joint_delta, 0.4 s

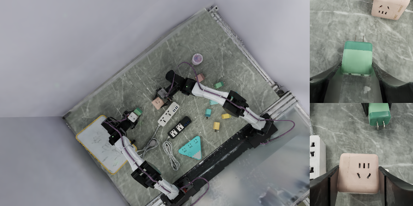R joints 26 147 114 -7 -63 -37, 475 75 53, -7 95 -29, 100 7 0, 58. L joints 5 139 107 -44 63 73, 505 217 41, 20 -88 -43, -97 -23 2, 42. Camera 408 153 1347, 6 -5 -100, -61 -79 0

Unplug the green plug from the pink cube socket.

R496513488474520499487 L500474497449510507486
